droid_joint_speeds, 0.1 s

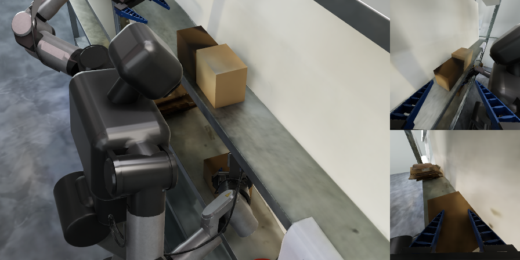R joints 3 -22 3 -125 106 -65 35, 327 -30 99, 38 85 -37, 91 -41 0, 57. L joints 71 69 112 -112 -1 -76 -42, 192 253 549, 51 -82 -26, -85 -53 0, 100. Camera -175 -914 1163, 29 69 -66, 92 -39 0

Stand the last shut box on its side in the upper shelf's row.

[0.01, 0.00, 0.01, 0.05, -0.01, 0.02, -0.06, 0.45, 0.00, 0.00, 0.00, 0.00, 0.00, 0.00, 0.00, 0.00]
